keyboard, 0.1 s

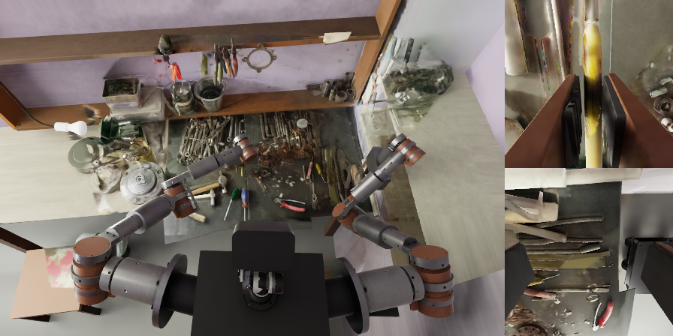R 481 1116 596, -1 100 1, -3 1 -100, 72. L -49 1241 751, -1 98 20, 100 0 5, 13. Camera 1300, 0 86 51, 100 0 0

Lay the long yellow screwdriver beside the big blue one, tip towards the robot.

L> a1 r6 s1 x13
